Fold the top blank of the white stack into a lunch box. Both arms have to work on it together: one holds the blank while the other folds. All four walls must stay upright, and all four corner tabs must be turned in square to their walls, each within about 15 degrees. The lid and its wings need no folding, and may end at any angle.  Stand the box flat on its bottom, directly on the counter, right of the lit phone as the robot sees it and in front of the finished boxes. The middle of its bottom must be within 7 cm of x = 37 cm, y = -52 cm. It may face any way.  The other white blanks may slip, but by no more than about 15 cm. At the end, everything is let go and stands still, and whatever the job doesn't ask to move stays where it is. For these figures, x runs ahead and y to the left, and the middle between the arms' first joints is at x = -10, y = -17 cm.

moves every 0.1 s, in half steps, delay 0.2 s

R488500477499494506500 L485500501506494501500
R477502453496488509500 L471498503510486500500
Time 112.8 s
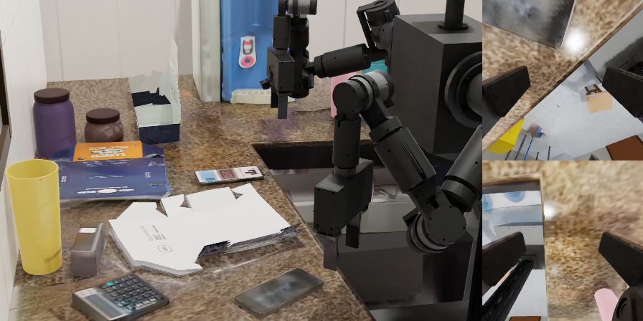C522 R524679783498600500483499599086e539653823 L545680578501600501552498586086e584651553

R466502432496484511500 L458498506512482500500e499470484
R458500421495482515500e479490463 L450498507514480501500e499468482
R454500410492478519500e480494457 L444496505518474501500
R450502403492476519500 L437496508520472502500
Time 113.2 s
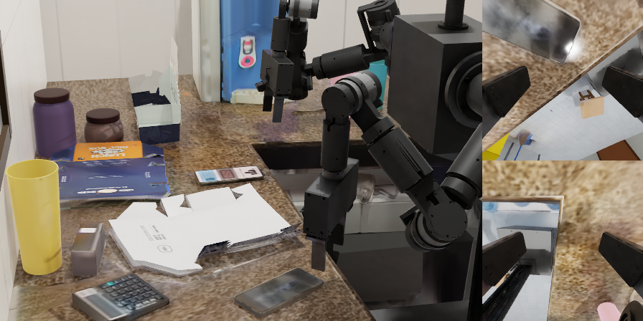C522 R518679773489599497473500596086e537652818 L537680579499600510542491590086e583649552

R453502395492478519500 L431496509522470502500
R456500392492478521500 L427494508522468502500
R461500395492480519500e494524426 L425494510524468503500
R470502394491484517500e501532421 L420496511526466503500
